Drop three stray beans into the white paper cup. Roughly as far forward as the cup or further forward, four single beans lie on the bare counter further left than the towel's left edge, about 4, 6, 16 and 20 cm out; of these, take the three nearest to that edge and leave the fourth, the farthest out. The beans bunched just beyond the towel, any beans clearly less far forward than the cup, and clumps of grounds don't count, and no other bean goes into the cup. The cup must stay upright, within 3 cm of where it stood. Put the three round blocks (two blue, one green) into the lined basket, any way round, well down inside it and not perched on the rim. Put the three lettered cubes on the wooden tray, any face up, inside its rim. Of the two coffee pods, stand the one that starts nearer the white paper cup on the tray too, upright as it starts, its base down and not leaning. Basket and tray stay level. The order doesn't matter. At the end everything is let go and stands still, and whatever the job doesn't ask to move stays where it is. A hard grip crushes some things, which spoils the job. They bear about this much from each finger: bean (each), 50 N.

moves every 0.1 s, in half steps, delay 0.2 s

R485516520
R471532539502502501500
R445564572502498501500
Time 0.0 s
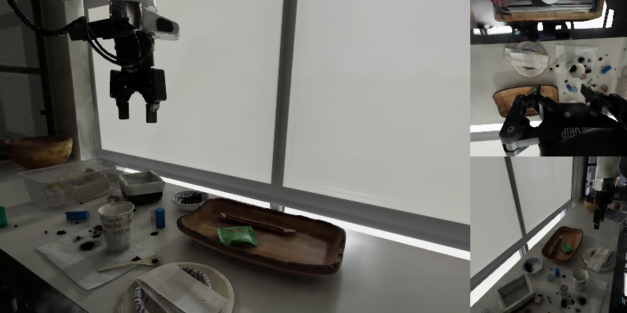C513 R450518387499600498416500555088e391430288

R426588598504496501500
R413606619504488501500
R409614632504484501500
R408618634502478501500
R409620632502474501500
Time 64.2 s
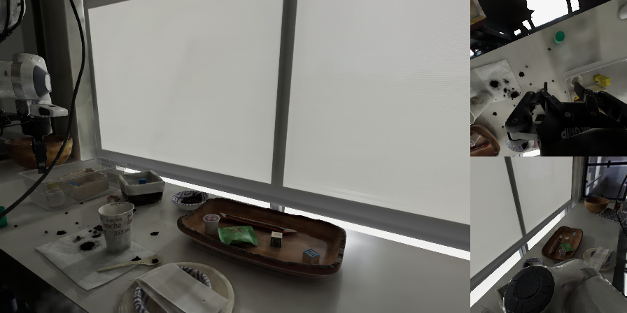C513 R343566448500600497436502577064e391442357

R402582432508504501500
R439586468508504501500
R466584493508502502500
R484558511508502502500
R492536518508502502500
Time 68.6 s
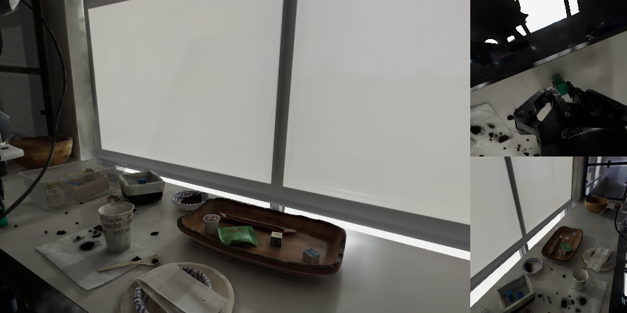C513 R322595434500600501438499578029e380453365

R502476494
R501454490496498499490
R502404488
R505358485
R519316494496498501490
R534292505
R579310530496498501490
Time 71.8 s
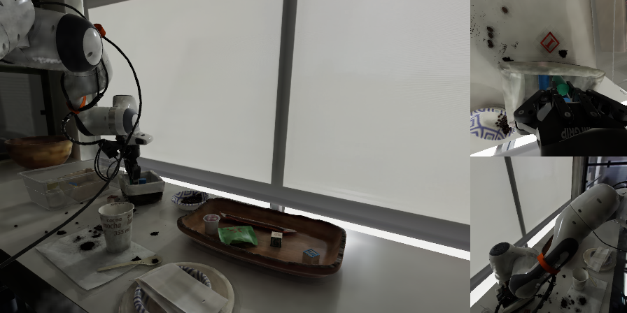C513 R401592499502600509438494579029e406476384

R501498498497498501512
R501498496497498501506
R501500496
R501500496
hold
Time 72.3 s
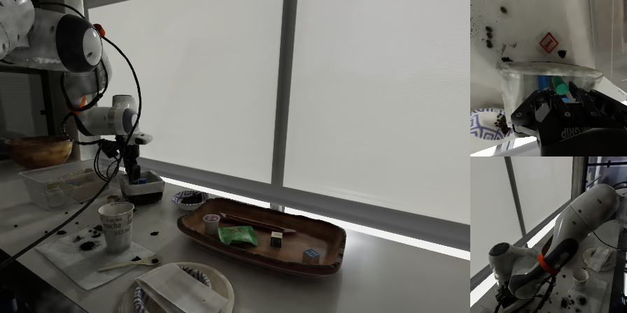C513 R400592499502600509438494578041e406476385

hold
hold
hold
hold
hold
hold
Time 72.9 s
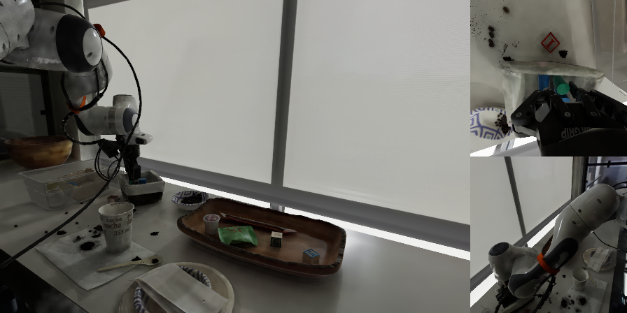C513 R401592499501600508438495578041e406476385

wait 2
R499476496499500502500
R496450492497500501500
R495400488496508501500
R495354484496518499500
R476326463497528497500
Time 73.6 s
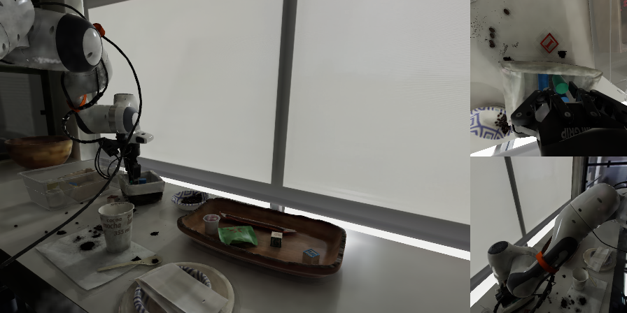C513 R400590499501600507438495578041e406475384

R458316440496536492500
R428376405497540491519
R407440377498542487519
R423546376497542489515
R452622390498540487507
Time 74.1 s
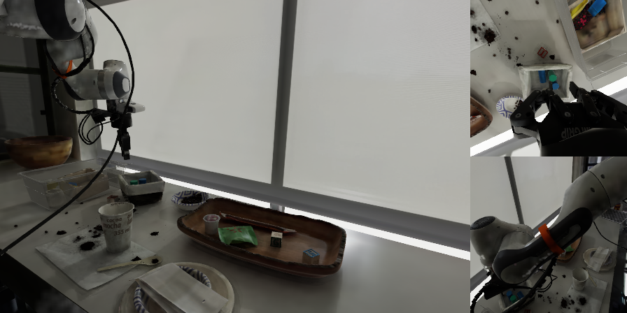C513 R393562495503600506450496587049e402463377

R493656426502532488500
R518662457503524490500
R525626483504516493500
R520590498506510496500
R511546504508508496500
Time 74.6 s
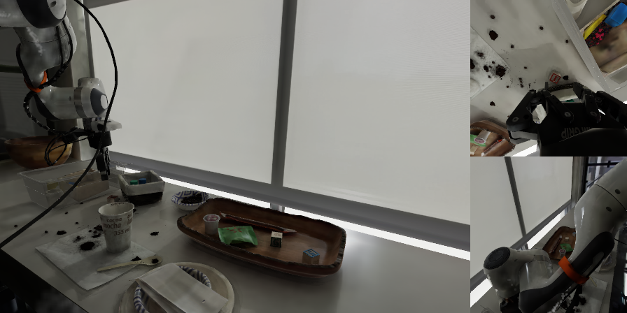C513 R383582480508600500467503594060e395460375

R504516508509506497500
R501500509509504497500
R502496507508504496500
R501496504508504496500
R501496504508504496500
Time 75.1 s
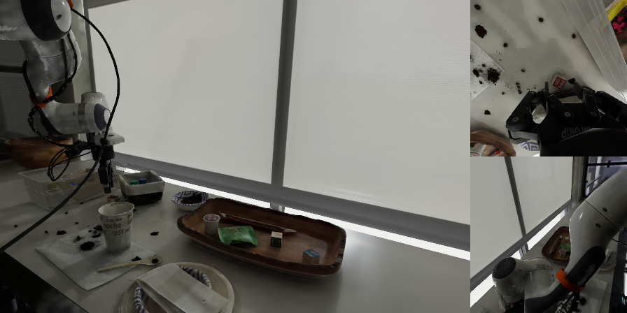C513 R385591479508600500469503595060e395464378

R499498502505502497500
R499498496
R498500493
R497500491
R498498493
